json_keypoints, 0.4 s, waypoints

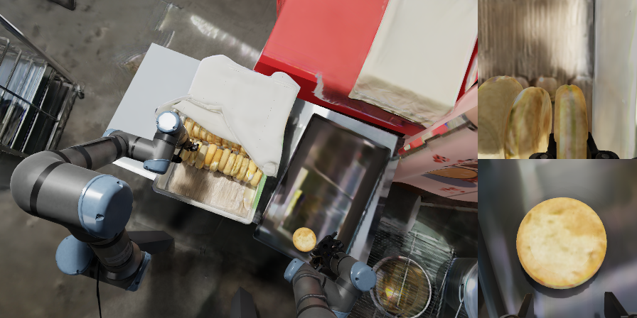R 430 -357 49, 5 28 -96, 98 -22 -1, 63. L 471 301 98, 0 0 -100, -25 97 0, 26. Camera 321 -58 1346, 18 12 -98, 56 -83 0
{"right": {"points": [423.2, -390.2, 164.4, 389.3, -347.7, 49.7, 470.1, -366.0, 48.9]}, "left": {"points": [471.1, 301.2, 218.4, 465.3, 323.6, 98.4, 476.8, 279.1, 98.4]}}

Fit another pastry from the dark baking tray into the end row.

{"right": {"points": [417.1, -389.1, 164.4, 383.8, -349.3, 48.6, 464.0, -367.5, 48.5]}, "left": {"points": [470.8, 297.6, 213.5, 464.6, 319.8, 93.6, 476.6, 275.5, 93.5]}}
